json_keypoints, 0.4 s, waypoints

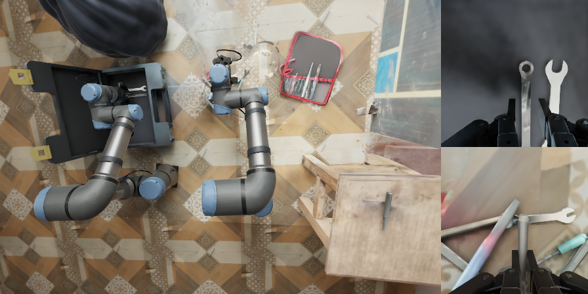R 572 -26 42, -1 0 -100, 14 -99 0, 9. L 455 500 43, 0 0 -100, 98 20 0, 25. Camera 470 -143 1175, -21 9 -97, 10 -99 -12
{"right": {"points": [572.2, -26.8, 162.3, 569.5, -12.1, 42.3, 573.6, -40.8, 42.2]}, "left": {"points": [454.9, 500.0, 163.5, 476.5, 504.7, 43.4, 432.5, 495.9, 43.5]}}

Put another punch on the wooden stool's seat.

{"right": {"points": [576.5, -30.7, 172.3, 574.5, -20.1, 52.3, 577.4, -39.9, 52.2]}, "left": {"points": [454.8, 499.5, 164.3, 476.1, 503.7, 44.2, 432.6, 495.4, 44.4]}}
